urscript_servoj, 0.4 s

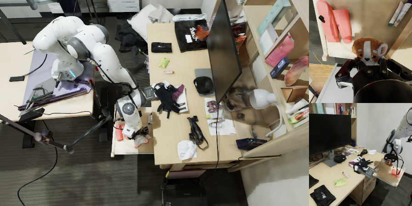R joints -34 54 -14 -101 28 165 13, 433 -524 -5, 10 -18 -98, 98 19 7, 61. Camera 475 -904 1275, 6 44 -90, 99 -10 1
servoj([-0.5988, 0.9430, -0.2408, -1.7704, 0.4864, 2.8838, 0.2244])
rq_move(76)

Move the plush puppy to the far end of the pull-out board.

servoj([-0.4425, 1.0300, -0.4855, -1.4633, 0.4182, 2.5065, 0.6430])
rq_move(192)
